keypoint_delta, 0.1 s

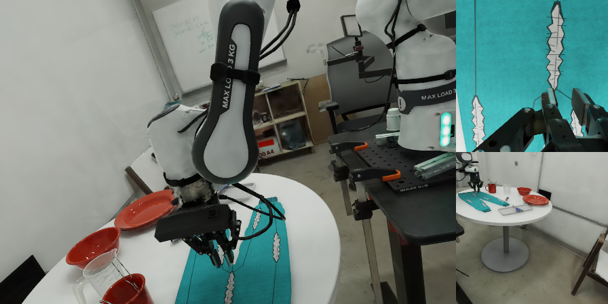R -134 385 478, 0 100 1, -99 0 14, 24. Camera 439, -10 30 95, 95 30 0

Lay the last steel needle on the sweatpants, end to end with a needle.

R544432510529500501470499508
